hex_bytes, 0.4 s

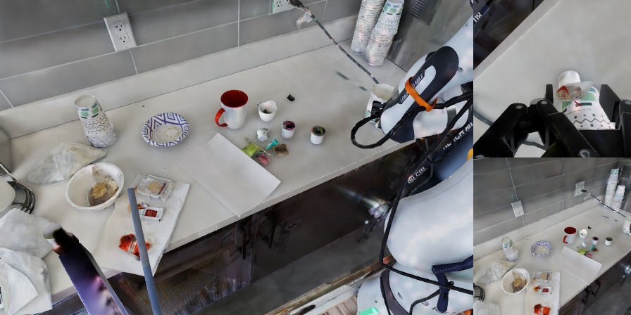R 482 689 713, 12 90 41, -95 -1 31, 53. Camera 747, 0 78 63, 100 0 0

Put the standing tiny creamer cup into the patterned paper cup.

7D68078B880A80580666B
